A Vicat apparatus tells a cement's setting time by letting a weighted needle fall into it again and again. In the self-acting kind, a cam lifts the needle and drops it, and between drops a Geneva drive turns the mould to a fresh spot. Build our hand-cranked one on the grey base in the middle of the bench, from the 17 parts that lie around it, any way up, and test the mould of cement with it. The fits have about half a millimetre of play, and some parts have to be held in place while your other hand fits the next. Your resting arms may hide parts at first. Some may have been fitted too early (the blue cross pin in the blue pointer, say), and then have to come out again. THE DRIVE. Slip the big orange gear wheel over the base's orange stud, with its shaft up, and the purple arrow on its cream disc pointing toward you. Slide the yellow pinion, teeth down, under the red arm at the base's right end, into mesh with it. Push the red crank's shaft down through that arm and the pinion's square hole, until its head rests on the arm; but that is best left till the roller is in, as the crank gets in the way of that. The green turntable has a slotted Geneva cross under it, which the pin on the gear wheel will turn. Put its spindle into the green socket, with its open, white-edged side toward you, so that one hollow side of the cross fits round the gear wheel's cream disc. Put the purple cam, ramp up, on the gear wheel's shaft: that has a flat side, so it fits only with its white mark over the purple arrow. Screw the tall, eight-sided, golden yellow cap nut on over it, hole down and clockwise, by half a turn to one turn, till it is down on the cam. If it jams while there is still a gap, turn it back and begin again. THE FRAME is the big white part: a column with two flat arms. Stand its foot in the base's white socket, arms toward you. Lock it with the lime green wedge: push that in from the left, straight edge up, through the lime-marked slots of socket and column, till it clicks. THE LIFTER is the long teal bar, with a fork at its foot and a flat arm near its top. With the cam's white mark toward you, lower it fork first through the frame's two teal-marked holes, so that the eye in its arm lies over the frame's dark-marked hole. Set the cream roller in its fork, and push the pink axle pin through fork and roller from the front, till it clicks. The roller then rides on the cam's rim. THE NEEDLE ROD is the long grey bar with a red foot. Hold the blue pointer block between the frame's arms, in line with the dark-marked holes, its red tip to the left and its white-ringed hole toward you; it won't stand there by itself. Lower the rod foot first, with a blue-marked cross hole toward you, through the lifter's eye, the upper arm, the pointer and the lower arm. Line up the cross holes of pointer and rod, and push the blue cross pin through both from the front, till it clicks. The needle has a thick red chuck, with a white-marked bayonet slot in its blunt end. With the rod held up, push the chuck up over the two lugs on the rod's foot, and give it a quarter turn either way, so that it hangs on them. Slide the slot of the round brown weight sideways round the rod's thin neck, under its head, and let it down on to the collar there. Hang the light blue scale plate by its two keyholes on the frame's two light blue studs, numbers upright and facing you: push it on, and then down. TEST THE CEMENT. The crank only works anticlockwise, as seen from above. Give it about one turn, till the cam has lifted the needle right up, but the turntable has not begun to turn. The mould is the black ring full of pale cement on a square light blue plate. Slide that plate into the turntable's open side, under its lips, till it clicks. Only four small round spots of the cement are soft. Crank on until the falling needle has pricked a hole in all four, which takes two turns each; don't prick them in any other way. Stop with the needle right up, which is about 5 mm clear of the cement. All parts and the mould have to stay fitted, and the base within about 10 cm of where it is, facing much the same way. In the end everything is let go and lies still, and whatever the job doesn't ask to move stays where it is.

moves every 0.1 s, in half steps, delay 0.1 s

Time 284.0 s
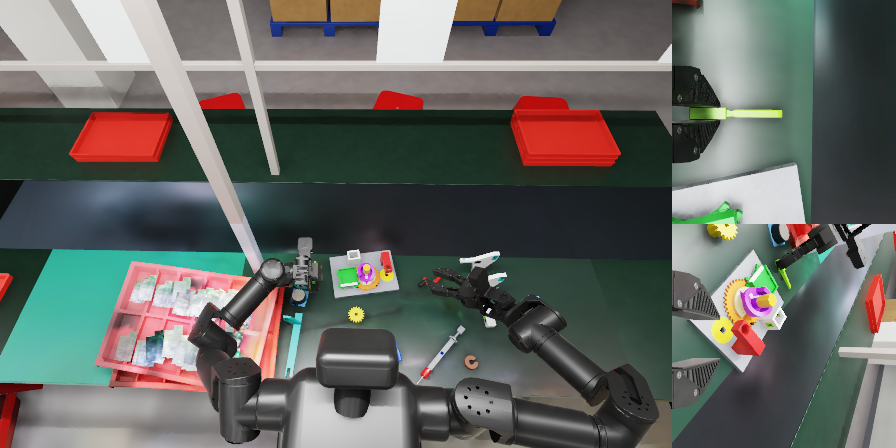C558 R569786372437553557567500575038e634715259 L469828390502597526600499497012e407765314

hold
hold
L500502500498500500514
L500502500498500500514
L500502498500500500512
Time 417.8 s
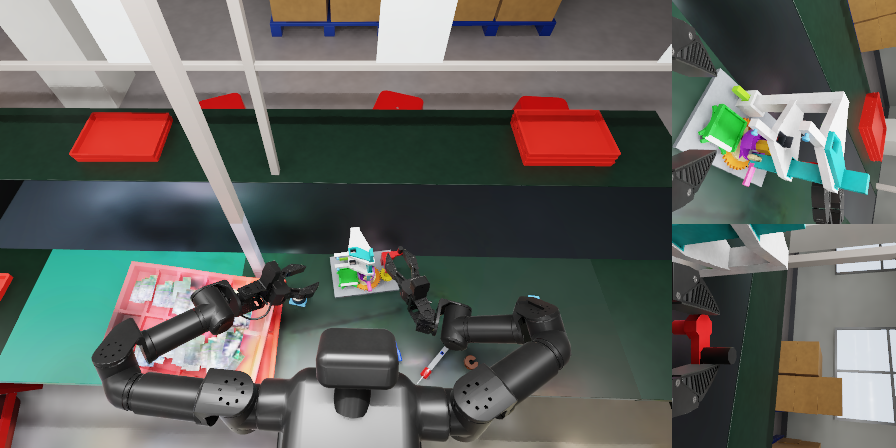C558 R542786395472518594596500528048e620729306 L471789375567553553562501421069e369723287

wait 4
R502502500
R502504500498502498490
R502510500
R498514498
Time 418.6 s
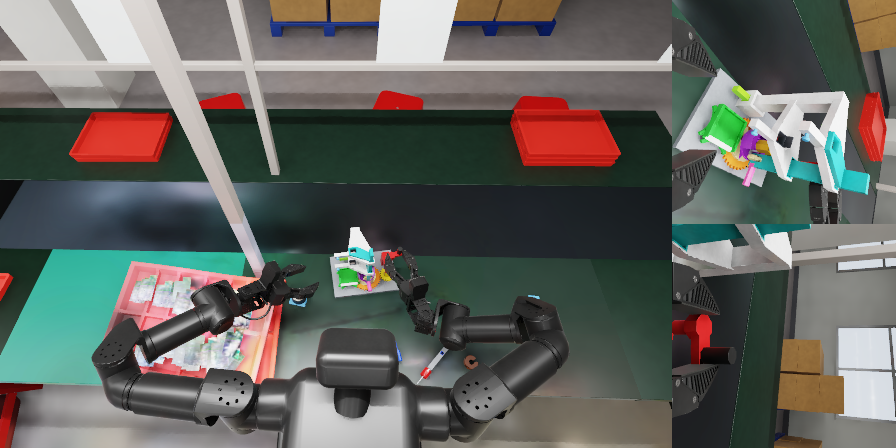C558 R542787395473518595596499527048e619730307 L471789375567553553562501421069e369723287

R500518500
R500516500
R500512500
R498512498
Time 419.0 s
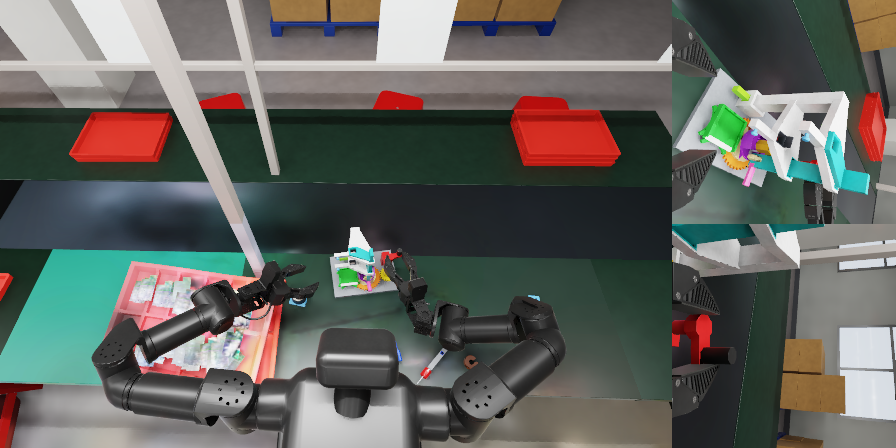C558 R542790395474519595596499527048e618732308 L471789375567553553562501421069e369723287

R500514500
R500512500
R500506500
hold
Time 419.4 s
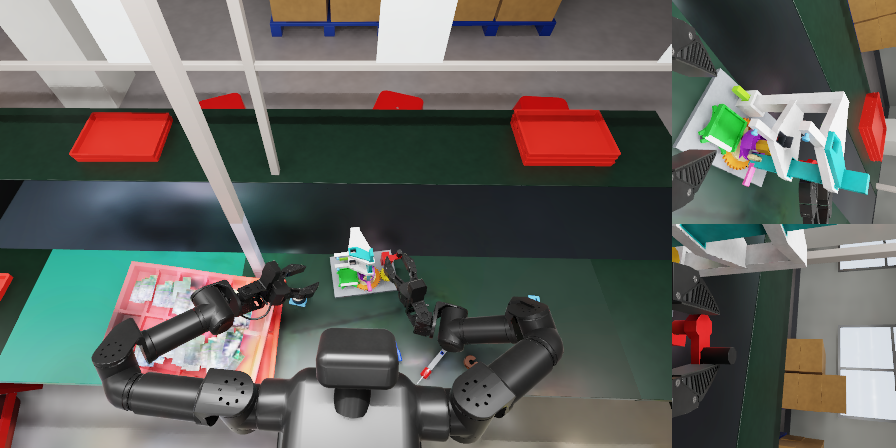C558 R542792395474519595596499527048e617733308 L471789375567553553562501421069e369723287

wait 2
R498502498498500502490
R498504498
R498516498
R500526500
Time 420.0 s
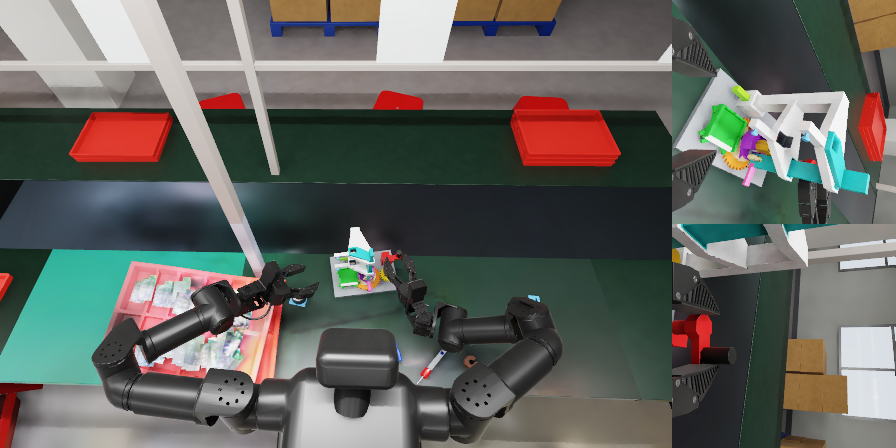C558 R542793395474519595596500527048e617733309 L471789375567553553562501421069e369723287

R500532500
R500530498
R500530498
R500532500
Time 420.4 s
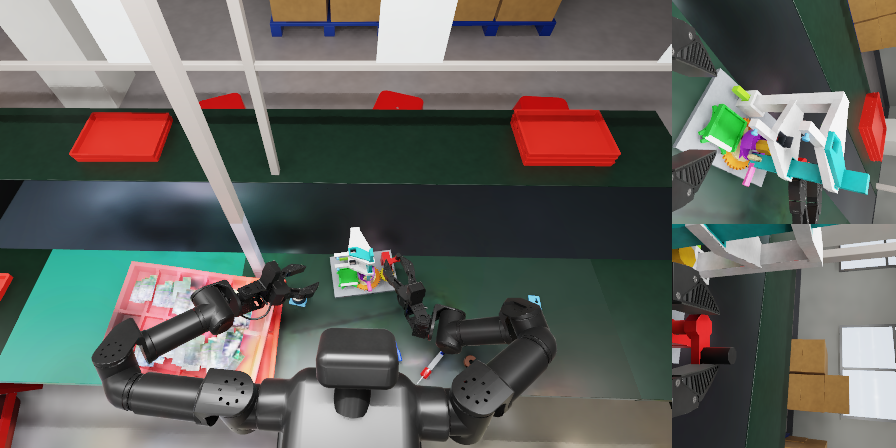C558 R541798395473519595596500527048e615736310 L471789375567553553562501421069e369723287

R500528500
R500524498
R500520498
R500512500
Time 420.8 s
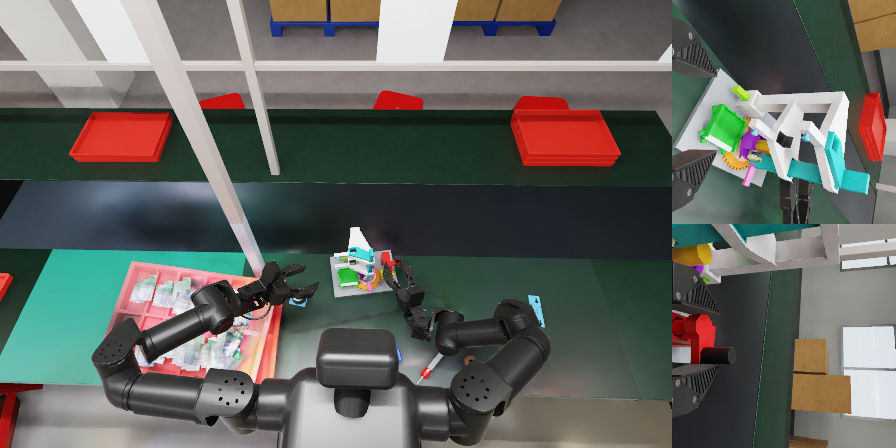C558 R542804395474519595596500527048e613740310 L471789375567553553562501421069e369723287

R500510500
R500514500
R500516500
R500516500
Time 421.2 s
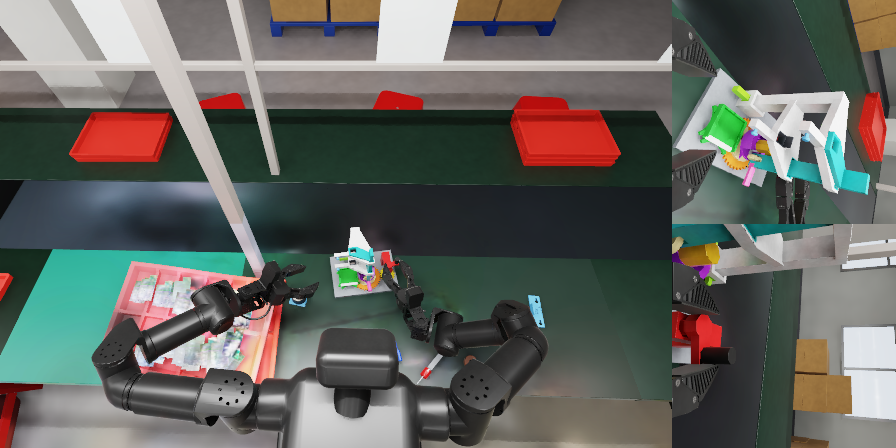C558 R542806395474519595596500527048e612742311 L471789375567553553562501421069e369723287

R500510500
R500504498
hold
hold
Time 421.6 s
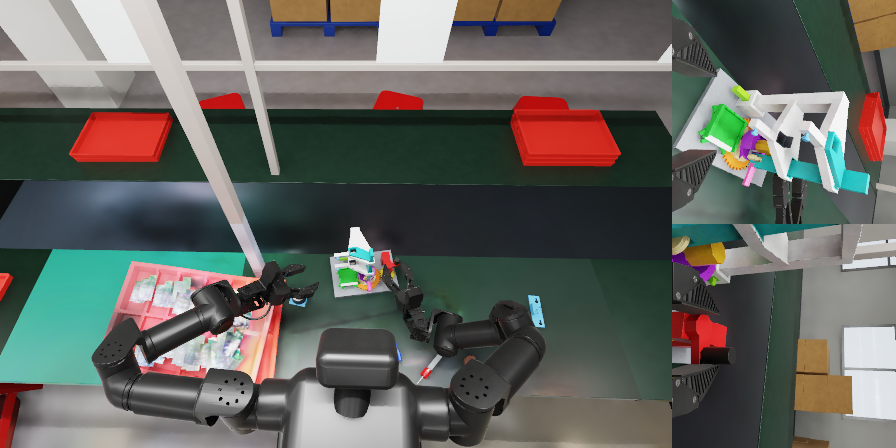C558 R542808395473519595596500527048e611743311 L471789375567553553562501421069e369723287

R500502500498500500514
R500502500498500500512
R500502500500500500510
R504500500
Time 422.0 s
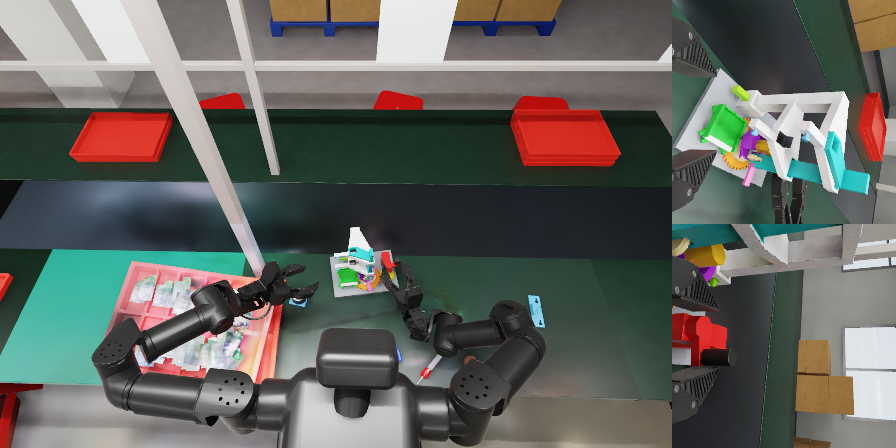C558 R541808395473520594596501527055e611743311 L471789375567553553562501421069e369723287

hold
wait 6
R503498490
R505496482
R514496463498494496496
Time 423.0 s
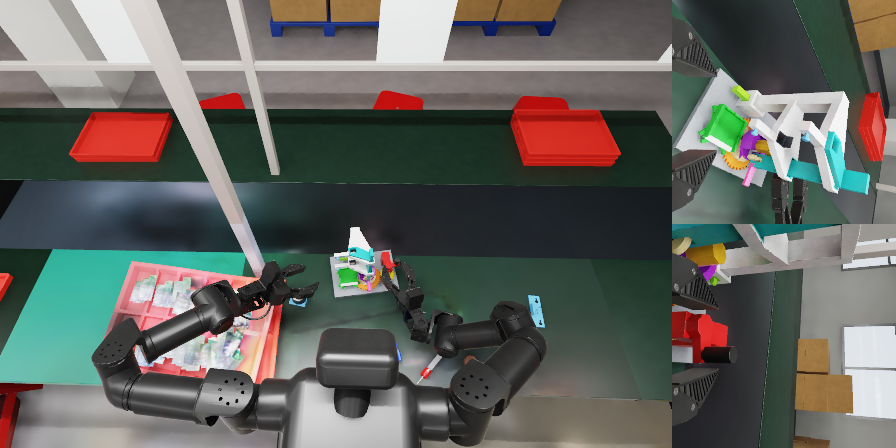C558 R542807394474519595596501527058e611742310 L471789375567553553562501421069e369723287

R525496446498486492500
R535500456497478486492
R538506470495470482494
R543502477497468482491
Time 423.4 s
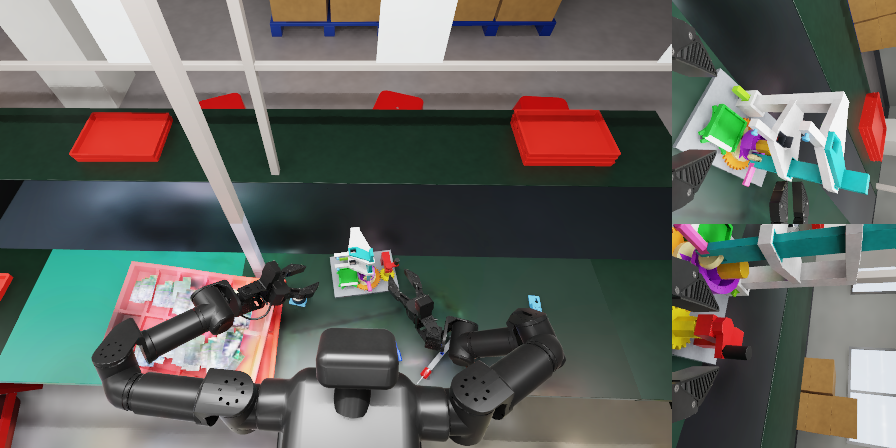C558 R546808385462524590592495540053e620736303 L471789375567553553562501421069e369723287

R547502477497470482493
R545504477497468480491
R545502479497468480493
R545502481497470482491
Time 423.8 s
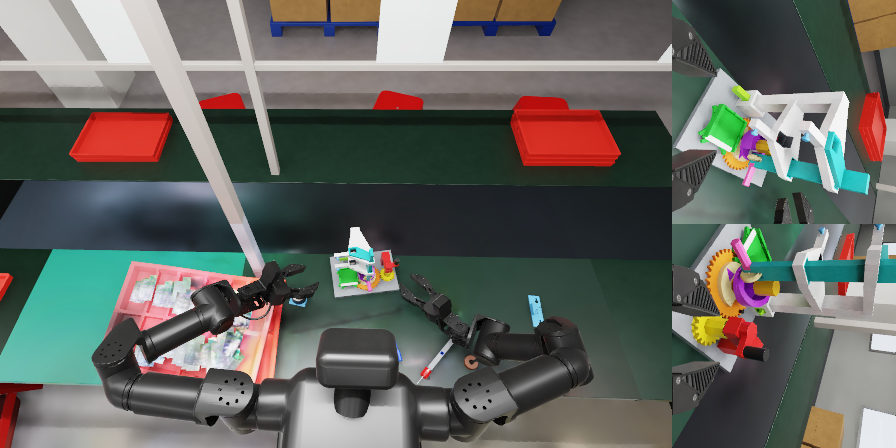C558 R553809379445533576577486562044e628727293 L471789375567553553562501421069e369723287

R545502481497470482493
R545504481497470480500
R545502483499470480500
R545502481499468482500
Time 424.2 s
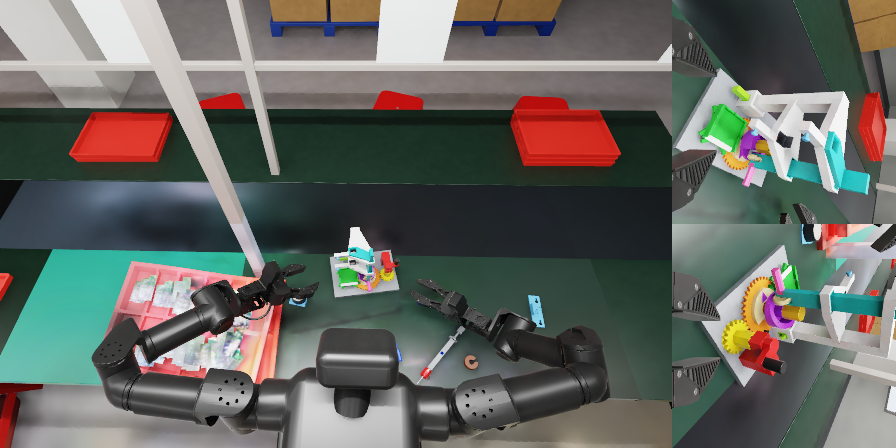C558 R561810373433543560557479579036e631722285 L471789375567553553562501421069e369723287

R545504481497468482500
R545502483497468482500
R543500483497468482500
R543502483499470480500
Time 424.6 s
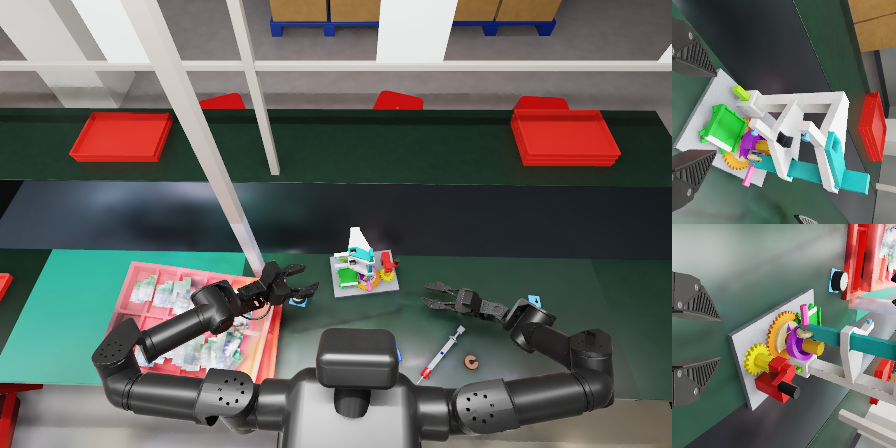C558 R568811368426552543536477590036e632720282 L471789375567553553562501421069e369723287

R541502482499468480500
R541502482497468482500
R541504484497468482500
R541506480497466480500
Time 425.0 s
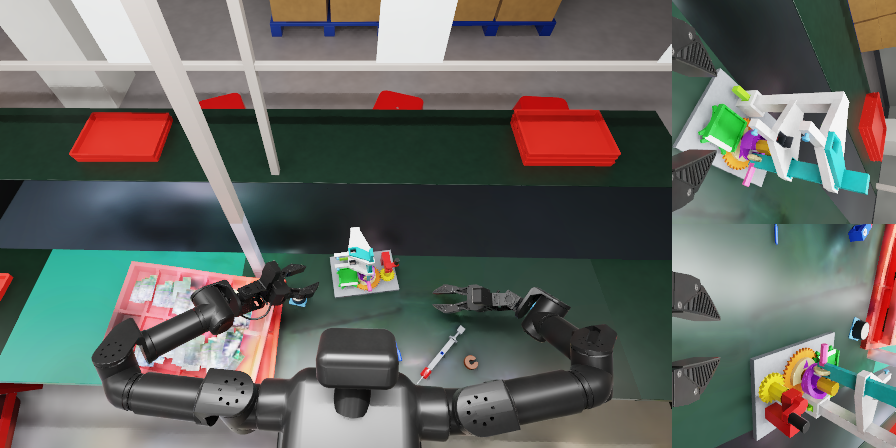C558 R577812362426564521507477597036e631719285 L471789375567553553562501421069e369723287

R539506480497466480500
R539504482497468482500
R539506480497468482500
R541508480497466480500
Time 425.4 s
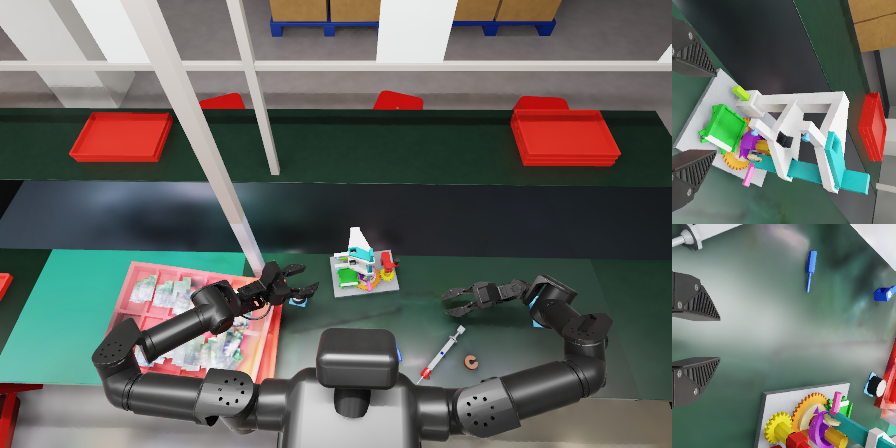C558 R585813356433574501480480596036e629718292 L471789375567553553562501421069e369723287

R541508478495466480500e481494545
R539506478495466482500
R543508475495466480500
R525506488497480488500
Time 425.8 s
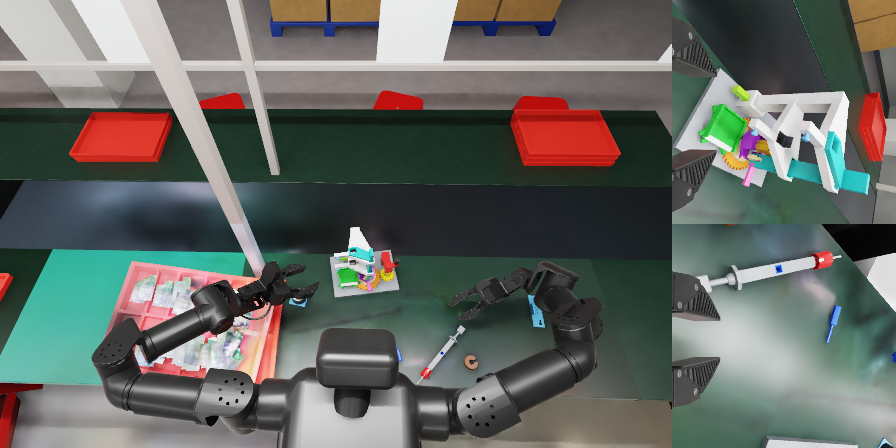C558 R592814352443581485457486589036e626717299 L471789375567553553562501421069e369723287

R519504489497484490500
R525506482495480488500
R525504486497478488500
R515504491500488492500
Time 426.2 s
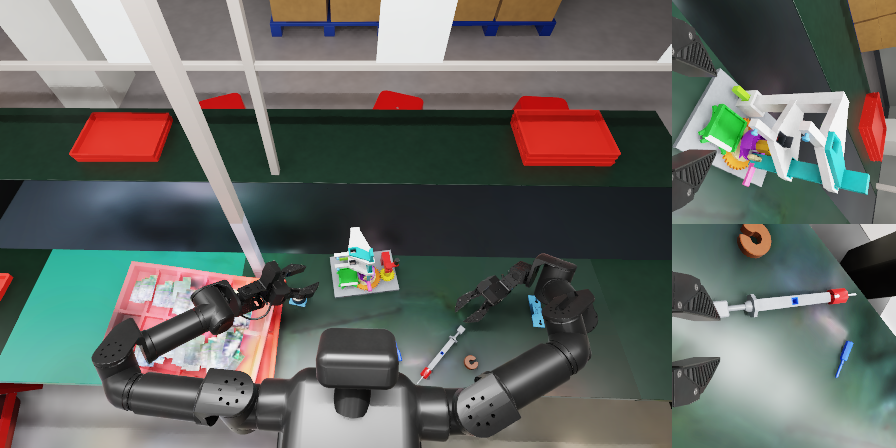C558 R598815348455585474442493581036e624717303 L471789375567553553562501421069e369723287

R512502493498490494500
R512502493498488494500
R512504493498488494500
R514504491498490494500
